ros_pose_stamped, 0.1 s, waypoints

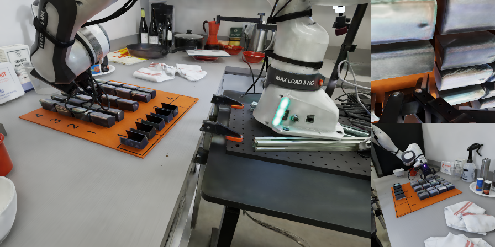R 637 28 33, 21 -39 -90, 96 -8 25, 85. Camera 94 594 350, 25 -83 -50, -95 -32 5
pose: {position: {x: 0.6372, y: 0.0281, z: 0.0332}, orientation: {x: 0.731, y: 0.643, z: -0.053, w: 0.220}}
gripper: {position: 0.0854}

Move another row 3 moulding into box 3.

pose: {position: {x: 0.6346, y: 0.0293, z: 0.0281}, orientation: {x: 0.732, y: 0.642, z: -0.053, w: 0.223}}
gripper: {position: 0.0742}
